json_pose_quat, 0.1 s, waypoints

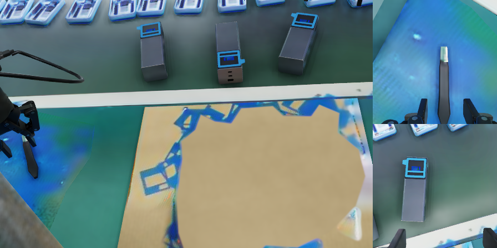R 665 -160 191, 29 -6 -95, -24 -97 -2, 88. L 440 449 55, 8 4 -100, 51 -86 0, 46. Camera -12 -16 673, 62 16 -77, 9 -99 -14
{"right": {"position": [0.665, -0.160, 0.191], "rotation": [0.010, 0.981, -0.123, 0.151], "gripper": 0.088}, "left": {"position": [0.440, 0.449, 0.055], "rotation": [0.009, -0.963, -0.266, -0.042], "gripper": 0.046}}

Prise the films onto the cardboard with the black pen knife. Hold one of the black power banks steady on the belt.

{"right": {"position": [0.741, -0.113, 0.111], "rotation": [0.011, 0.981, -0.128, 0.147]}, "left": {"position": [0.441, 0.449, 0.055], "rotation": [0.010, -0.963, -0.267, -0.040], "gripper": 0.045}}
